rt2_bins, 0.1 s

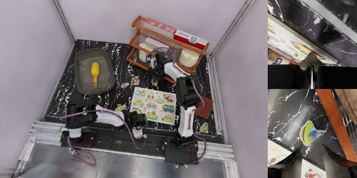R 430 -165 46, 32 20 -93, 57 -82 2, 34. L 174 -28 15, 43 -26 -87, -36 83 -42, 0. Camera -165 -34 975, 48 3 -88, 6 -100 1

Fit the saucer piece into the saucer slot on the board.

0 128 128 128 128 129 129 151 128 128 128 128 128 128 255
